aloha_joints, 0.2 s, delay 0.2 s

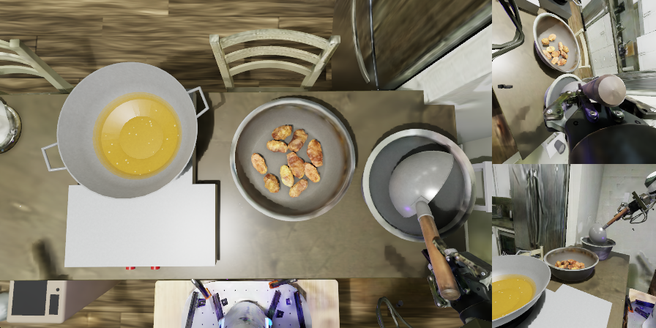R joints -16 -26 -45 -120 33 112 28, 336 -395 394, 74 21 -64, 67 -23 70, 31. Camera 454 -13 1011, 10 1 -99, -1 -100 -1
[-0.284, -0.447, -0.789, -2.098, 0.576, 1.951, 0.493, 0.35]

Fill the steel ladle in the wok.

[-0.258, -0.413, -0.802, -2.055, 0.619, 1.952, 0.466, 0.00]
